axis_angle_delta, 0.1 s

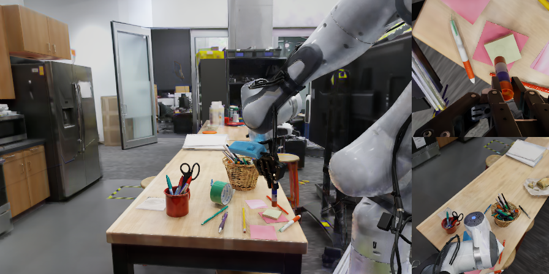R 303 -113 113, -14 -19 -97, 93 -36 -7, 16. Camera -50 657 421, 63 -76 -18, -77 -64 -1

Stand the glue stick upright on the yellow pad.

position: 0.2 0.3 -0.1; rotation: 0.24 -0.81 0.53 1.2; gripper: 0.0
